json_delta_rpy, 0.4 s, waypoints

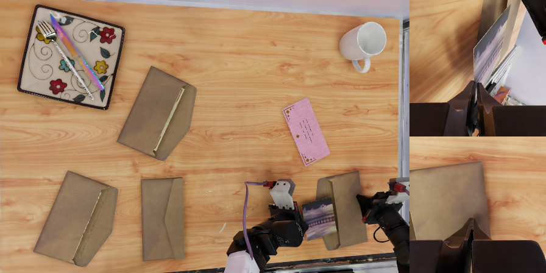R 257 -410 28, 61 3 -79, 5 -100 0, 0. L 188 -228 36, 15 -83 -54, 11 -53 84, 4. Camera 448 204 857, -2 -18 -98, 1 -98 18

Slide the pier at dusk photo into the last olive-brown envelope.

{"right": {"position": {"x": -10.6, "y": 2.9, "z": -11.5}, "rotation": {"roll": 0.4, "pitch": 2.6, "yaw": 0.0}}, "left": {"position": {"x": -1.9, "y": -11.5, "z": -11.8}, "rotation": {"roll": 0.1, "pitch": -0.1, "yaw": -0.9}, "grip": 0.00}}
